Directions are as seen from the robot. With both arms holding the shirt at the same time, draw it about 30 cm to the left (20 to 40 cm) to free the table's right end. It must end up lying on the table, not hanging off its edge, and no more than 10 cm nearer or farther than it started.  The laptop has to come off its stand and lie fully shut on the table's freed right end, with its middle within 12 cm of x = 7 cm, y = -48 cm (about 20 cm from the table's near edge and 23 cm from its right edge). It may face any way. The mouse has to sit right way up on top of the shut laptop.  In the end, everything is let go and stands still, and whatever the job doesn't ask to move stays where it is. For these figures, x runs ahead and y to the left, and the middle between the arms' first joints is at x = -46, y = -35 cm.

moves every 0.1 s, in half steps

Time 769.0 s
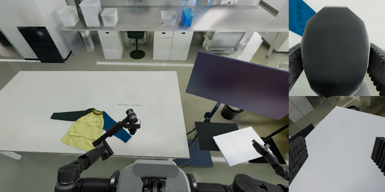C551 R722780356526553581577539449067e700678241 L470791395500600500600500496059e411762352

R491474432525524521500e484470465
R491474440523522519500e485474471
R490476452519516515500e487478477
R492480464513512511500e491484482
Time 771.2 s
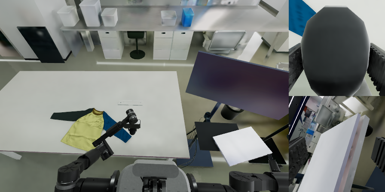C551 R739791333533521592541584465067e705690267 L470791395500600500600500496059e411762352

R466538494519476521500e499582574
R450536496519470525500e493586564
R440534491517466529500e489586555
R431534485511466531500e486584545
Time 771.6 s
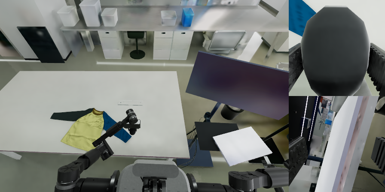C551 R731794332513510599530594487067e704705279 L470791395500600500600500496059e411762352

R425530484509466532500e484578537
R425526482507468530500e481574529
R433522481505470528500e483564521
R443518483503474524500e485554515
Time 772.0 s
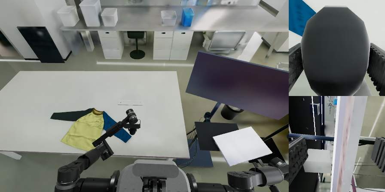C551 R715798329485501599507600500067e700721286 L470791395500600500600500496059e411762352

R457514484503482518500e486540509
R474510491500490510500e492524504
R490506496e498508502
hold
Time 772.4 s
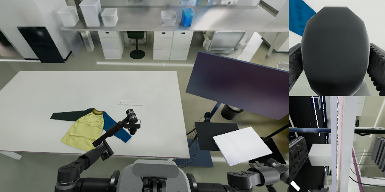C551 R710799327478500598501600500067e699725287 L470791395500600500600500496059e411762352

hold
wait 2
R499500512
R495502524
R493500528
